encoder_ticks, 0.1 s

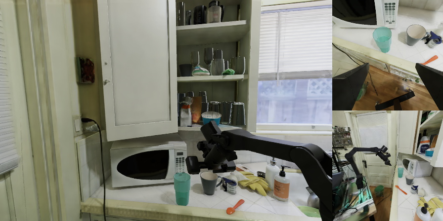R joints -6 81 77 -44 5 12, 383 -55 247, 64 -16 -75, -32 -95 -7, 86. Camera -79 395 569, 86 -51 -11, -51 -86 -2
1981,2973,2921,1547,2110,2187,86

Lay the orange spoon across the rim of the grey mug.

1917,3116,2979,1537,2170,2342,86
